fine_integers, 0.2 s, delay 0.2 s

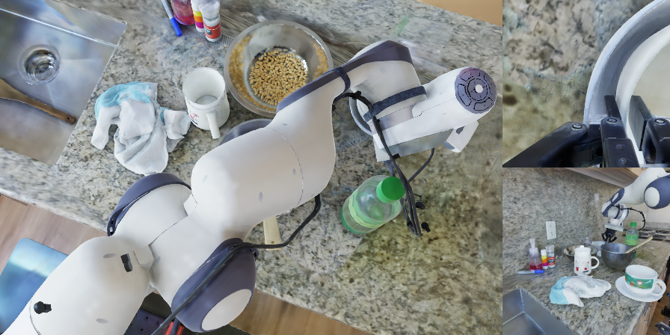R 707 -403 227, 19 11 -97, 84 49 22, 13. Camera 256 -247 1145, 26 10 -96, 36 -93 0
70675,-40297,22709,15053,26111,2965,1340

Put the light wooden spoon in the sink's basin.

70537,-40153,22992,15080,26116,2966,1324
